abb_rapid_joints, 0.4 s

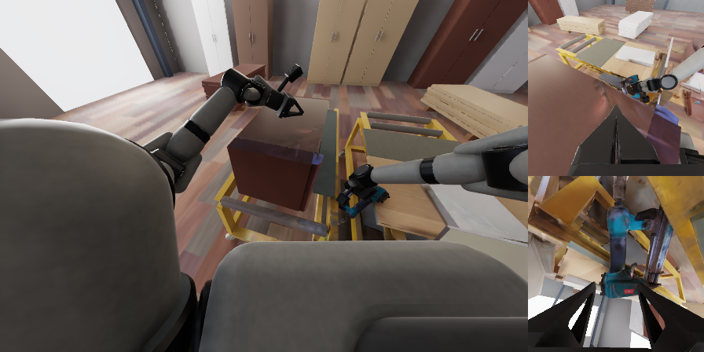R joints -60 44 -94 -76 -36 24 -62, 475 -386 96, 6 -58 -81, 91 37 -20, 64. L joints -46 24 -26 -101 28 44 -54, 590 -64 439, 15 -87 -47, -99 -17 1, 0. Torso joints 539. Base. Camera 60 60 667, 69 2 -72, 0 -100 -2
T_ROB_R: MoveAbsJ [-60.3,44.0,-93.5,-76.2,-36.2,23.8,-61.9], vmax, fine, tool0;
T_ROB_R: g_MoveTo 63.5;
T_ROB_L: MoveAbsJ [-46.2,23.9,-26.0,-100.9,28.4,44.1,-54.5], vmax, fine, tool0;
T_ROB_L: g_MoveTo 0.0;
Set_torso [538.7];
Set_base [0.0,0.0,0.0];

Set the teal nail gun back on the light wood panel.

T_ROB_R: MoveAbsJ [-56.4,42.5,-91.5,-70.7,-36.9,21.0,-58.8], vmax, fine, tool0;
T_ROB_R: g_MoveTo 64.0;
